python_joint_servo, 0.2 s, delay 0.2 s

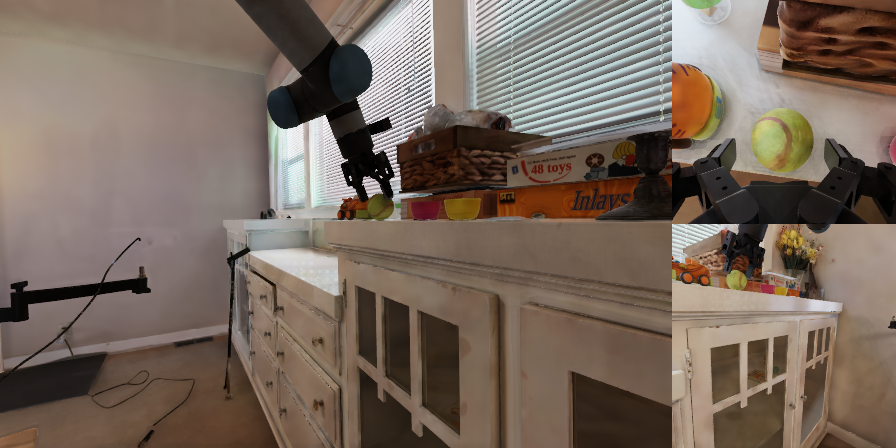R joints -184 -48 85 -153 -91 3, 799 69 55, 42 -5 -91, -12 -99 0, 80. Camera 233 -449 14, 65 76 -3, 76 -65 -3
arm.servo_j([-3.217, -0.831, 1.492, -2.665, -1.588, 0.046])
arm.gripper.move(0.080)

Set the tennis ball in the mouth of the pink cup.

arm.servo_j([-3.220, -0.781, 1.463, -2.690, -1.588, 0.044])
